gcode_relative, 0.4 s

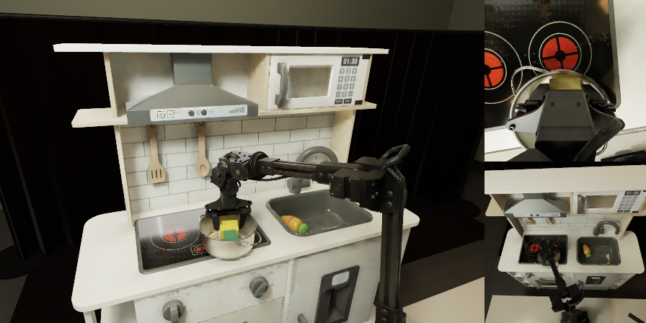R 335 109 41, 18 -6 -98, -24 -97 1, 40. Camera -183 323 416, 84 -40 -38, -42 -91 2

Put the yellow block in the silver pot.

G91 G1 X-0.8 Y-0.3 Z4.5 A0.4 B-1.0 C0.5 S50.8
